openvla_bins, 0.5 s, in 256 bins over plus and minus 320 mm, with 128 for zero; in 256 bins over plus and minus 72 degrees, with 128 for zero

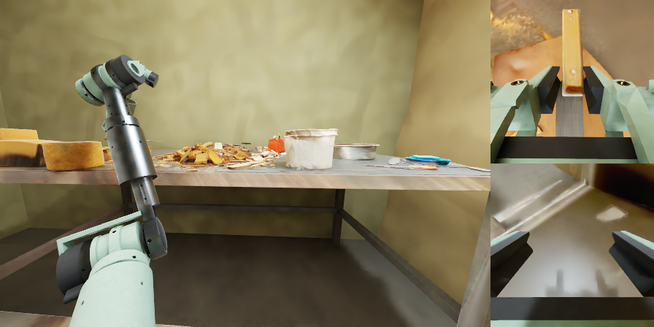R 792 717 266, 54 54 64, 69 15 -71, 75. L -615 -126 788, -52 74 43, 52 -13 84, 26. Base. Head 46 10. Camera 97, 0 -99 -15

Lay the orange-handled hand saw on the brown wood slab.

128 128 128 128 128 128 255 128 134 129 128 128 128 52 128 128 128 128 128
